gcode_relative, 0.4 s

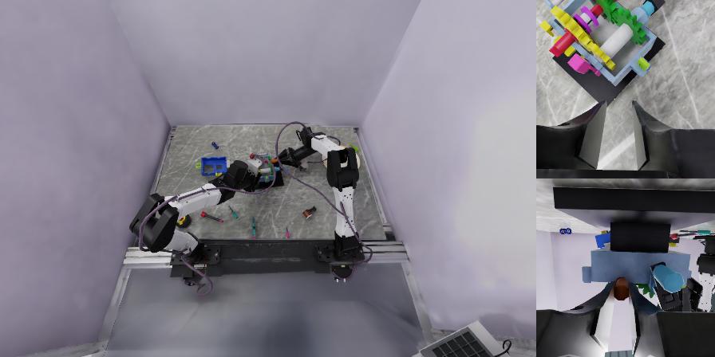R 430 -54 94, -8 78 -61, -99 -12 -3, 18. L 301 59 115, 63 -52 -57, -64 -77 -1, 33. Camera -196 22 937, 53 -3 -85, -2 -100 2

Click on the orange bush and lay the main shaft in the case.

T1 G91 G1 X0.5 Y0.8 Z-0.2 A0.5 B0.0 C-0.3 S0.0
T2 G91 G1 X0.0 Y0.0 Z0.0 A0.0 B0.0 C0.0 S34.1
